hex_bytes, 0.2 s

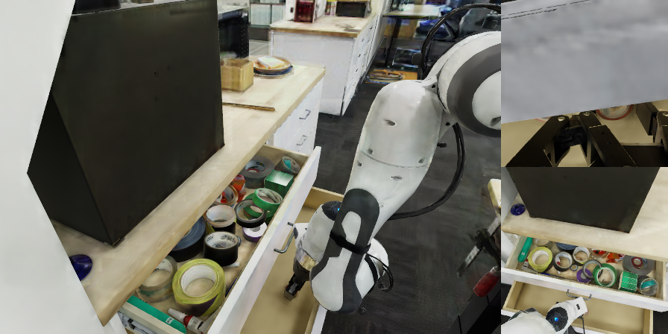R 120 749 473, -19 98 10, -58 -3 -81, 46. Camera 467, 0 57 82, 100 0 0

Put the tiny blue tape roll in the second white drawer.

8028086F38008008007B5
